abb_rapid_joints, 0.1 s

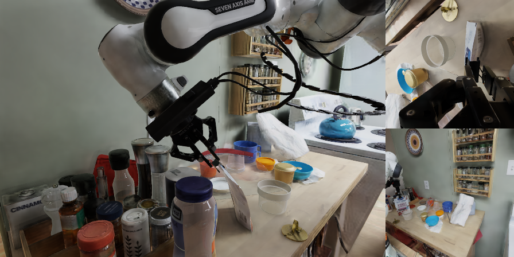R joints 23 48 40 -70 -30 70 91, 403 395 179, -29 -55 -79, 38 69 -62, 19. Camera 52 770 368, 73 -65 -21, -67 -74 -1
MoveAbsJ [23.0,47.8,39.9,-70.3,-30.0,70.2,90.8], vmax, fine, tool0;
g_MoveTo 19.1;

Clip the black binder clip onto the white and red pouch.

MoveAbsJ [22.9,47.8,39.9,-70.4,-30.0,70.3,90.8], vmax, fine, tool0;
g_MoveTo 52.3;
